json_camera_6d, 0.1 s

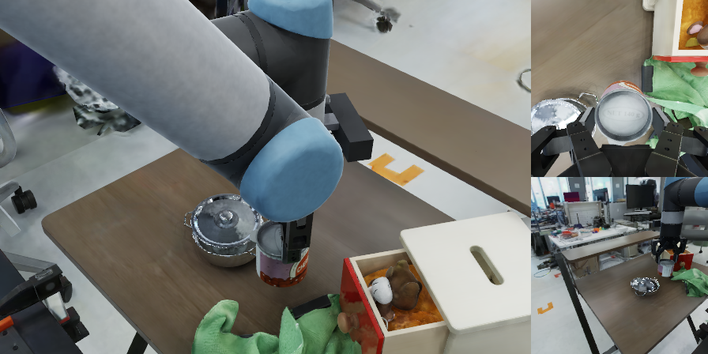R 21 65 749, -1 77 63, 22 62 -75, 64. Camera 634, 0 -77 -64
{"arm": {"position": [0.021, 0.065, 0.749], "rotation": [0.975, -0.133, 0.176, 0.221, 0.620, -0.753], "gripper": 0.064}}

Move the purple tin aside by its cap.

{"arm": {"position": [0.023, 0.063, 0.748], "rotation": [0.975, -0.138, 0.172, 0.220, 0.621, -0.752], "gripper": 0.064}}
